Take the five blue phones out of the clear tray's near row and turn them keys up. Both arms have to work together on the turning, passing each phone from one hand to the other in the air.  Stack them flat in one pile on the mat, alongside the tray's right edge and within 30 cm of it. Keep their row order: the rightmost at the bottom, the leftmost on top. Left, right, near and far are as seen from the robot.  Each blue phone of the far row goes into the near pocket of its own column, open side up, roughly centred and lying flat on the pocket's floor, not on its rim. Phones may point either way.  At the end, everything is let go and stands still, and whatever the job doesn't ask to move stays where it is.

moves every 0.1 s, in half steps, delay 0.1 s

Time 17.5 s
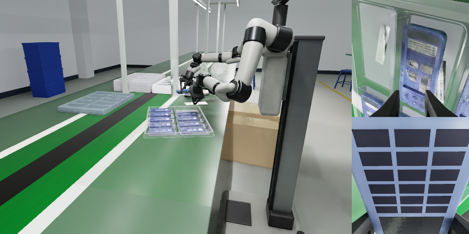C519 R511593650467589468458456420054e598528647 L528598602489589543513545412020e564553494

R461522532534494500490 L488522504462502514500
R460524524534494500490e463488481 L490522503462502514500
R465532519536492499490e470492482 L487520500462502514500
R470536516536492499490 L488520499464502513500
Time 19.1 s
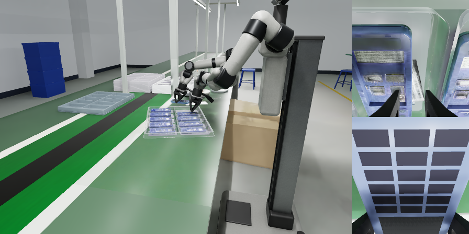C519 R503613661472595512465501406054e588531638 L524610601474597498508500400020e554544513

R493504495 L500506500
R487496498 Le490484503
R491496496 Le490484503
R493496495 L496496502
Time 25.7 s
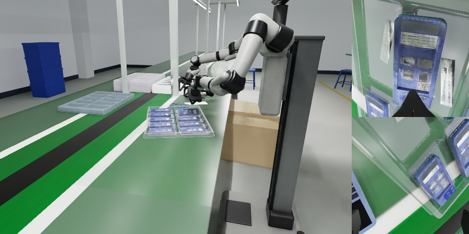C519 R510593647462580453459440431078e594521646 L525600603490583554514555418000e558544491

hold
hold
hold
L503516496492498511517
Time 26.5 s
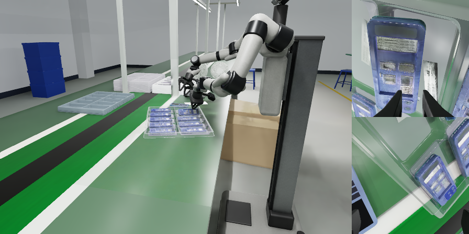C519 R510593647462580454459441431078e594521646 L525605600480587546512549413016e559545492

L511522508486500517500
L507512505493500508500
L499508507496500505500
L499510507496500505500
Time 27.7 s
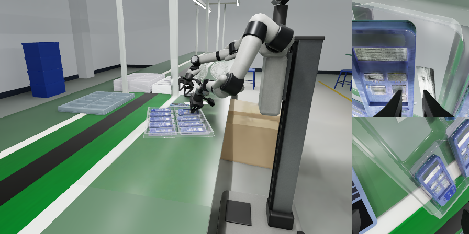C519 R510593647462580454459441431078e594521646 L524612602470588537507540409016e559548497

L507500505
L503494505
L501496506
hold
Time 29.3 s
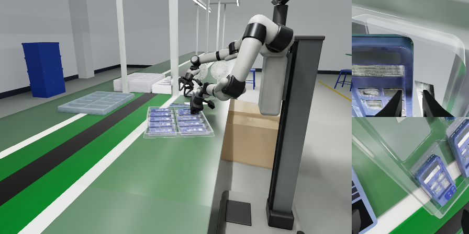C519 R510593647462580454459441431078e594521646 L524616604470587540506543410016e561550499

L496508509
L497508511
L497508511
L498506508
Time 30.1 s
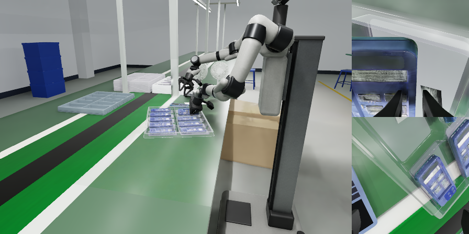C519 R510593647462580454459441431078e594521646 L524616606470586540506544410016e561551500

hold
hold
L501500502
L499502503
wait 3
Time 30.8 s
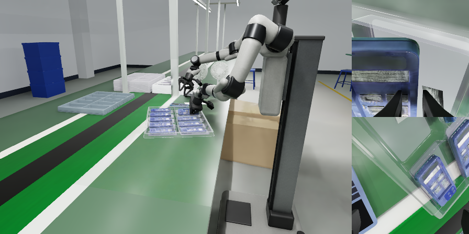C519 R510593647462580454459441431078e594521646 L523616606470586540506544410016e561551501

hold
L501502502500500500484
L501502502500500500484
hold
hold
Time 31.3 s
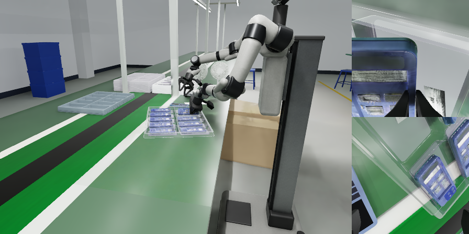C519 R510593647462580454459441431078e595521647 L524616606470586541506544410005e561551500

hold
R510494485493502499500 L500486496505500497496
R521488471487502500500 L500470496510500497496
R526488472480504501500 L501458497522502490496
R526488477476506502500 L500452500534502487496
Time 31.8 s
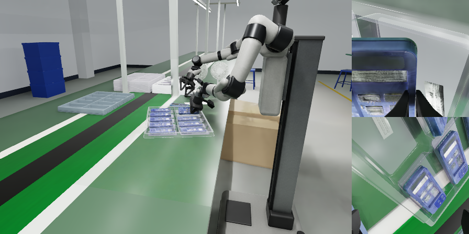C519 R513591641462575446459434437078e599520648 L524612606473584546507550413005e561550497

R524488473473506501500 L501456493537500485496
R521486466470506503500 L511462492536502483496
R520484465471506504500e534520509 L517464489535502481496
R522486465471506502500e537524510 L515460490536502483496e525510462
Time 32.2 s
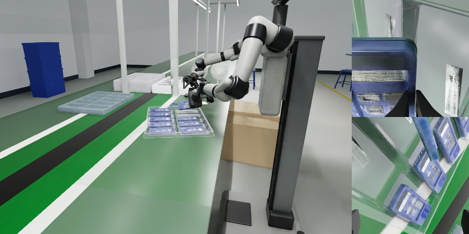C519 R518588634459562433458422454078e604521650 L525604604482573566513568428005e563550489

R524490469471506502500 L515458490536502483496e527512465
R524490469471506502500 L520462491536502483496
R518484465470506503500 L522460490536502483496
R517484464471506502500 L518458491538500482496
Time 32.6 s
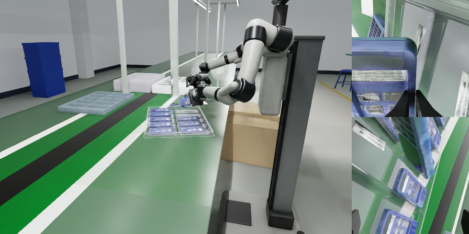C519 R522585627456546423458414472078e610525652 L528596602491556582520582446005e567551483

R513484461471506502500e527530499 L516456491538500482496
R511486462470506503500e528538497 L518456495536502483496
R510492460471506502500 L517456498537502485496
R509492457469504501500 L513456500537500485496e525522500
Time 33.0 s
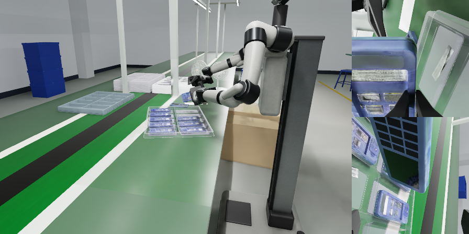C519 R525582618452529417458410492078e614530651 L531587601498534594529590468005e571553481

R501490477482504501500 L508476498521498489496e521518500
R491490480483504502500e510534490 L509480509521500489496
R490488473481504503500e509542484 L509472518526502489496
R494496467480502501500 L505472518526500489496
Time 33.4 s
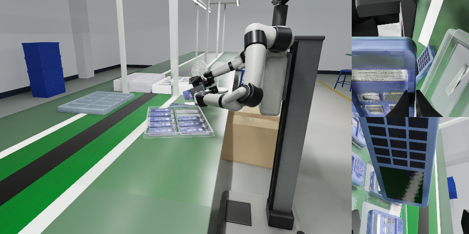C519 R524579615449517416459409506078e616534650 L533585602501520598537591481005e573556481

R497502474488500499500 L501478511517498493496
R494496485 L499482507510498497496
R493496488 L498484505508500498496
R492496486e507514496 L498484505508500498496
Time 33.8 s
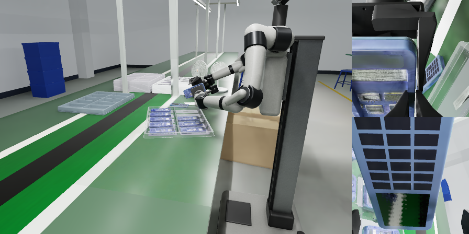C519 R524579610450513414459409511078e617537649 L533583603501515599539591486005e574557483

R493496490e509514495 L497484504506498499496
R494498489 L497482504508498498496
R494498485 L498484505508498498496
R493498488 L497486506506498499496
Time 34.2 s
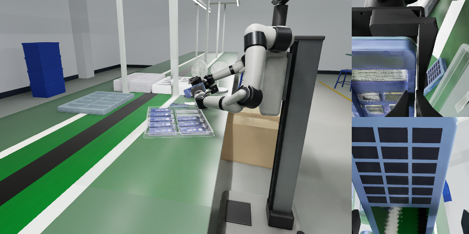C519 R524578608450513414459409510078e617538648 L533583604501513599540591488005e574558484

R494500494 L497488504
R496500497 L496488502
L497488499
L497490499
R496500500 L497490499
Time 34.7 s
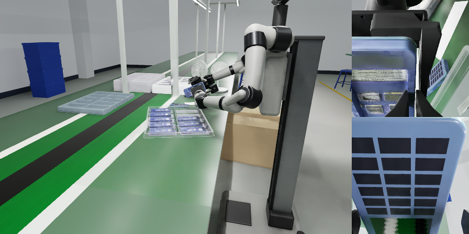C519 R523578607450513414459409510078e618538648 L533582604501512599540591488005e574558484

R496500500 L497492499
L500494500
hold
hold
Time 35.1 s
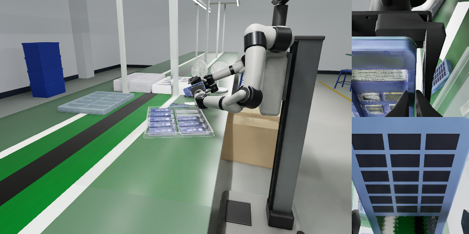C519 R523578607450513415459409510078e618538648 L533581604501511599540591490005e574558484

hold
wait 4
R499500498500500500460
R499500498500500500460
R500500500500500500460
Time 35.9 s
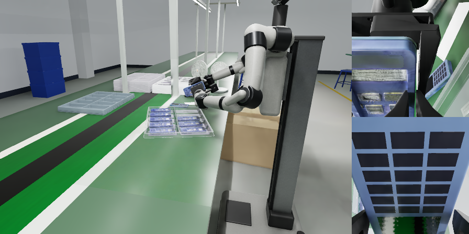C519 R523579607450513415459409510054e617539648 L533581604501511599540591490005e574558484

R500500500498500501460
R500500500498500501460
R500498500499500503460
hold
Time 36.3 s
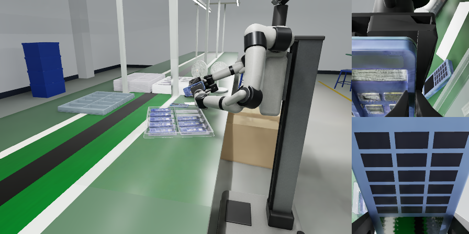C519 R523579607450513415459409510054e617539648 L533581604500511599540591490005e574558484

hold
hold
hold
L500502500500500500517
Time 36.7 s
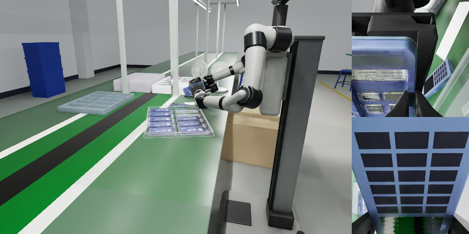C519 R523579607449513415459409511054e617539648 L533581604500511599540591490005e574558484

L500500500500500500517
L501500502500500500513
hold
hold
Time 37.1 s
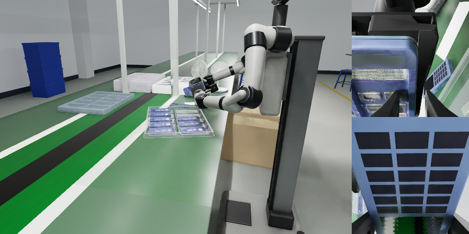C519 R523579607449512415459409511054e618539648 L533581604500511599540591490020e574558484

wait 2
R505500522506500499490 L498502488494502501500
R510500544512498498490 L494502476488502502500
R510504561528496497490 L491504466474502507500
R504506566539496497490 L487506464464502513500
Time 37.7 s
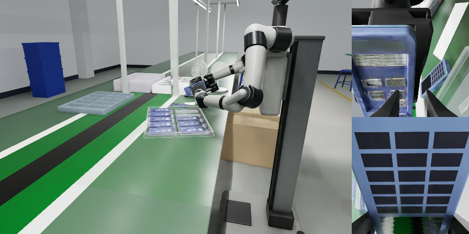C519 R525579612451519415459409504054e617536649 L533581601501518598539591483020e573555481

R497504563544494497490 L489506467462502514500
R492508561543494495490 L495516469461502512500
R485508560541494496490 L496524471460504510500
R481508562541496496490e480486501 L493522470461504512500e491478484
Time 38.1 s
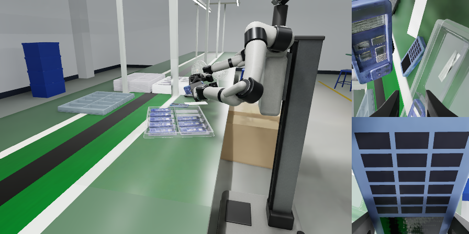C519 R524581624456544422457413475054e615530652 L531584596500543590531586459020e570548475

R476508556539496497490e477492499 L492522472462502514500e494484489
R474512548537494496490 L490524473462502514500
R473514546538492495490 L489528472459502513500
R468512547539494497490 L491522475462502514500
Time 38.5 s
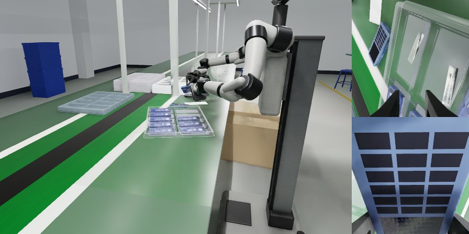C519 R520584636460566436456425450054e610527652 L530589591497566575524573436020e568545473

R464508547538494500490 L489520476462502514500
R466512546539494497490 L490526473462502514500
R466516543538494495490 L490522478462504514500e489498513
R463514540538494498490 L492520481462504514500e490504519
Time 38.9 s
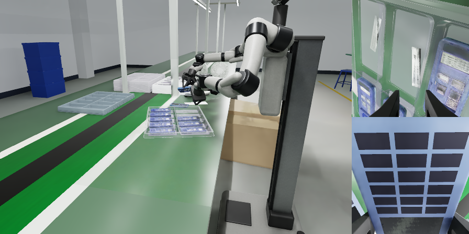C519 R513587645465582455458443430054e603526649 L529595585492584554517555418020e565542475

R463516540538494498490 L491518484464502513500
R465522537538494498490 L493520483464502513500
R464524531536494499490 L487522484464502513500
R462526531536494499490e462490480 L487524484462502514500
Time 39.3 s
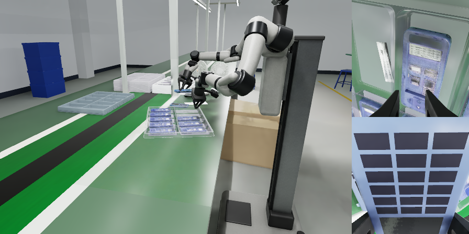C519 R508592654468592478460466415054e595527645 L528600582485594532511533406020e563543480

R465532528536494499490e467492481 L485524490462502514500
R468536521536494499490 L486522496464504513500
R481520510522496499490 L488510499478502510500
R490524503518498499490 L489508501484500509500
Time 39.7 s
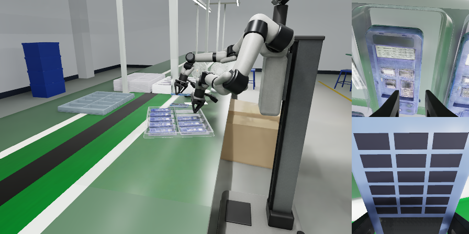C519 R503599659470596498464487408054e590527642 L527605581479597510508512401020e559543487

R493530508522498499490 L489514497481500508500
R496534505524496498490 L492516498480502506500
R498524496513498500490 L493506499488502504500
R496516497 L492502498496500505500e484482509
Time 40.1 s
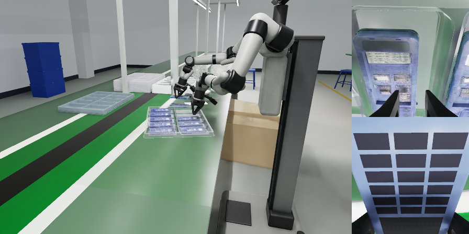C519 R502605660471595509465498406054e590529641 L526608581476597501508503400020e558543491

R497516504 L493506495e484478504
R496516502 L489506497
R499518498 L490504498
R497514499 L496506502
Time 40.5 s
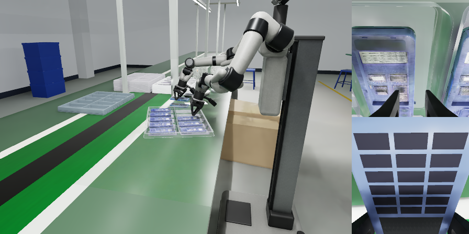C519 R502607660471595510465499406054e590530640 L525610580474597499507501400020e556541492

R497514499 L496506502
R499514498 L496506502e489484506
R499512498 L496506502e488482507
R497508499e492490498 L496500500
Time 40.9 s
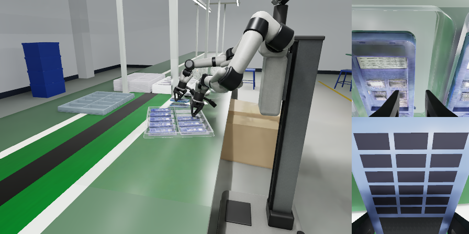C519 R502609660470595510465499406054e589530639 L525611580475597499507501400020e556541492

R500506500e492490498 L495494503
R496498502 L498498501
R491490505
R494492506
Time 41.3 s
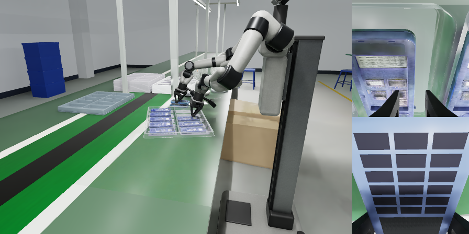C519 R502611659472595510465500406054e588530639 L524611580474597499507501400020e555540493

R497496506
R497498504
R497498504
hold
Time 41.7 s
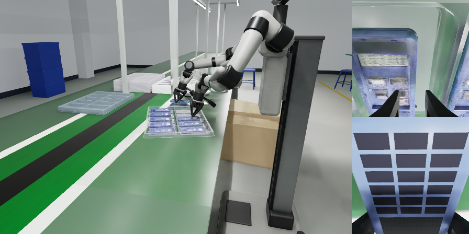C519 R502610660471595511465500406054e588530639 L524611580474597499507501400020e555539493

hold
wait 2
R500506500 L497510499
R500512500499498498490 L496516500499502498500
R499516498 L495520498
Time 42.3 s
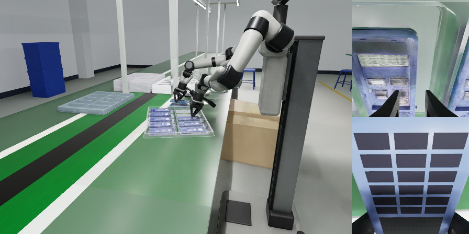C519 R502612661471595511465500406054e588529639 L523613579474597499508501400020e555540493

R494510494 L499512503
R494508492 L499510503
R497508495e487484493 L496512502
R500510496e486482494 L498514501
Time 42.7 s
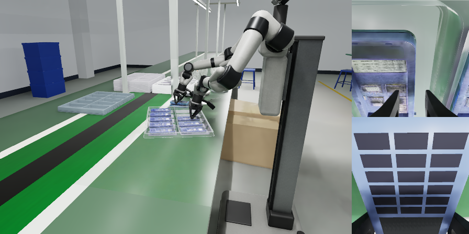C519 R502614661471595511465500406054e586529637 L523615579475597499507501400020e555540494

R499506498 L498514501
R496506502 L498512501e497498506
R497506495 L498506501e496496505
R496504493
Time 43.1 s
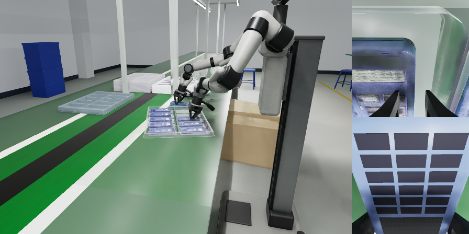C519 R502615661471595510465500406054e584527636 L523616579475597499506501400020e555540494

R496502493
R498504492
R498504492
R499504494
R499502494
R500502496
hold
R499502498498500501526 L500504500498500501480
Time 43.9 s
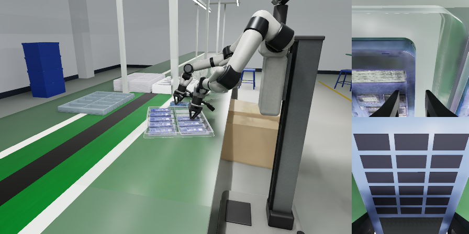C519 R502615661471595510465500406054e584527636 L523616579475597499506501400020e555540494

R499500498498500501526 L500504500500500500480
R501502497499500498523 L501504497498500501493
R503502501499500498505
hold
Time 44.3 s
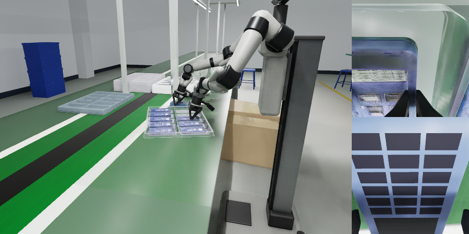C519 R501615660471595509466499406078e583527636 L522616580474597499506501400005e555540495

R503498505
R504500507
R503476505493502499500 L501486497504500498496
R501452502485504501500 L500472496508500498496
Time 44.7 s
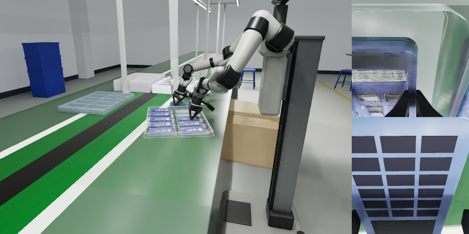C519 R502615659472596507465497406078e584526636 L523616580474597500506501400005e555539493

R500436500475506504500 L499460498521498493496
R503432501469506505500 L496458500534498491496
R514442488463506504500 L491456500538496491496
R521450480463506504500 L500462500537496489496
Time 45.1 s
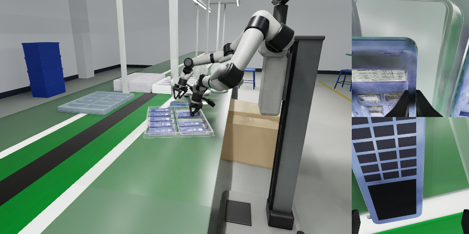C519 R502602657469594487462475411078e586523640 L523608580480596518508520402005e556537486

R532462479465506503500 L507466510536498487496
R534466470464506501500 L507466517536498487496
R539474468464504501500 L507466521537498489496e523516472
R539476468466504500500 L511466524537498489496e525522475
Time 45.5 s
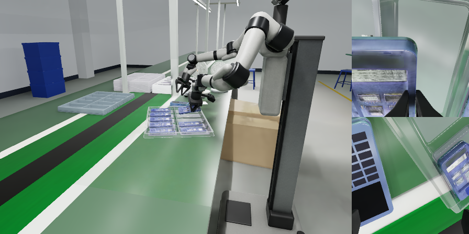C519 R507594651464586464459451423078e592521645 L524602583487590542512544411005e559537479

R542482464464506501500 L515470524538498486496
R540484460464506501500 L516470525538498486496
R543488461466504500500 L509466525537496489496
R539486459464504501500 L510464527537498489496
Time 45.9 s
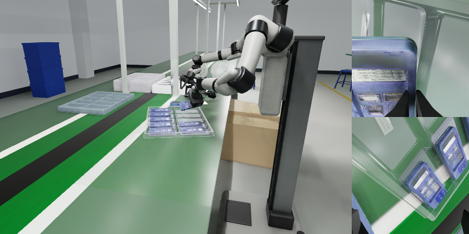C519 R514589642461573444457432440078e600521649 L527597588494577564519563425005e563540476

R535486456462506502500 L511466528539498488496
R536488453462506502500 L508468528537498489496
R534490453464506501500 L507472526537496489496
R531488452464506501500e540528506 L508466528539496488496e527540508
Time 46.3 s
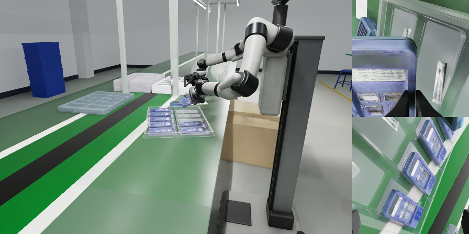C519 R520585632457555428457418463078e607523651 L529592593498559581525578443005e567545475

R526488452464506501500e540536503 L510464531539498488496e528544514
R530496450463504499500 L511466533539498488496
R529496444463504499500 L511468533539498488496
R518488440462504502500 L504464529539496488496
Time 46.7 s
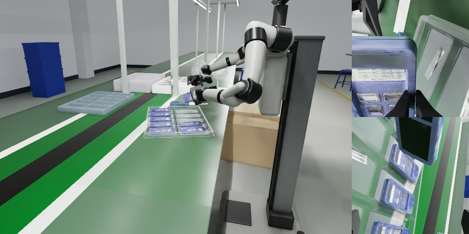C519 R524582622453533418458410488078e613528651 L532587598501537593533588465005e571551478

R509494466478502501500e520534494 L501472518526498493496
R500496470480504501500e517540489 L500476516522498495496
R499494460476502502500 L496472518526496493496
R499492451474500503500 L499474519526496493496
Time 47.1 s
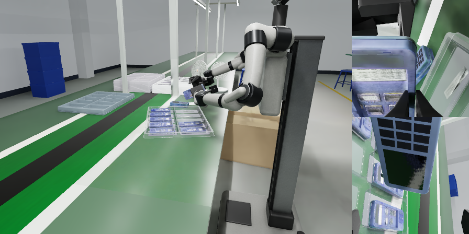C519 R525580617450519416459409504078e616533650 L533584602501521598538590481005e573556481

R500494470485500501500 L499480512516498496496
R499494478493500499500e511518494 L494484506509500500496
R497492477e513518495 L493484504507500501496e506510508
R499500478 L493484504507498501496e508510507
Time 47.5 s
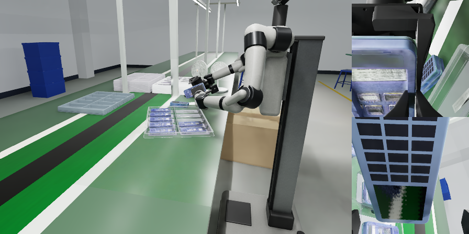C519 R524579612449513415459409511078e616537649 L533583604501514599540590487005e574558484

R500502479 L497486504
R497498481 L499486503
R498496483 L497486504
R500498484 L497486504504500500496
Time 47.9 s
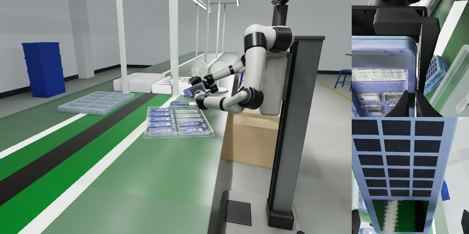C519 R523578609449512415460409511078e617538648 L533583604501513599541590488005e575559484

R500498484 L497486504
R502502490 L496490502
R503504494 L496494502
R503504496 L498496501
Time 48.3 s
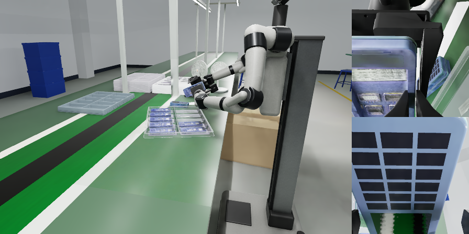C519 R523578608449512415460409512078e617538648 L533581604501512599541591489005e575559485

R504504495
R504504495
R504504495
R503502496
hold
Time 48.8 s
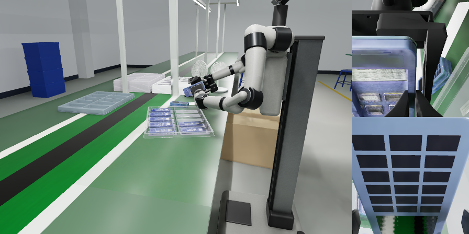C519 R523578607450512415459409511078e617538648 L533581604501511599541591489005e575559485

hold
hold
R500500500500500500460
R500502500500500500460
R500500500500500500460
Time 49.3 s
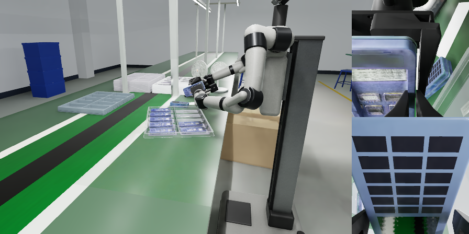C519 R523578607450512414459409511054e617538648 L533581605501511599541591490005e575559485

R500500500501500502460
R500500500501500502460
R500500500500500500460
hold
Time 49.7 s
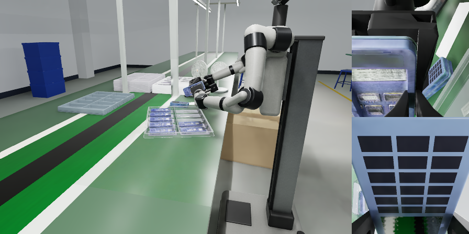C519 R523578607450513415459409511055e617538648 L533581604501511599541591490005e575559485

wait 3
L500500500500500500516
L500500500500500500516
L500500500500500500513
hold
hold
